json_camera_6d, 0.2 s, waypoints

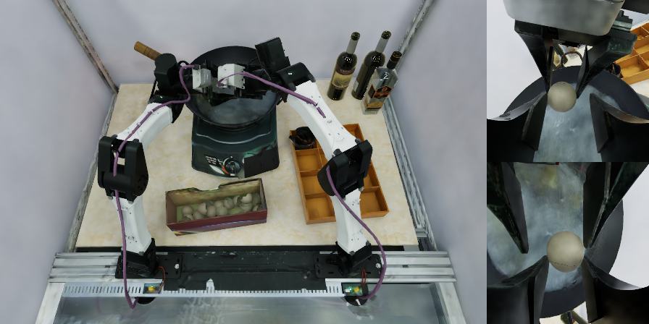R 3 -239 912, -63 -12 76, 1 -99 -15, 40. L -27 -229 888, 100 -5 -4, 5 100 -2, 58. Camera 959, -4 -48 -88
{"right": {"position": [0.003, -0.239, 0.912], "rotation": [-0.773, 0.087, -0.628, 0.008, -0.989, -0.147], "gripper": 0.040}, "left": {"position": [-0.027, -0.229, 0.888], "rotation": [-0.042, -0.022, -0.999, 0.052, 0.998, -0.024], "gripper": 0.058}}

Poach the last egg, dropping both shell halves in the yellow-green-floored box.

{"right": {"position": [0.004, -0.239, 0.912], "rotation": [-0.774, 0.086, -0.627, 0.009, -0.989, -0.148], "gripper": 0.029}, "left": {"position": [-0.026, -0.237, 0.894], "rotation": [-0.033, -0.017, -0.999, 0.073, 0.997, -0.019], "gripper": 0.058}}
